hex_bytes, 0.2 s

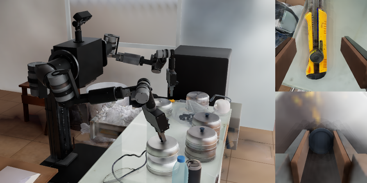R 114 697 1282, 30 94 15, 43 0 -90, 23. L 237 779 2098, 0 100 0, 10 0 -99, 45. Camera 852, 0 34 94, 100 0 0

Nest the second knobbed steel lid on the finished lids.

80B83A82D800800800FFF800800800800800800606
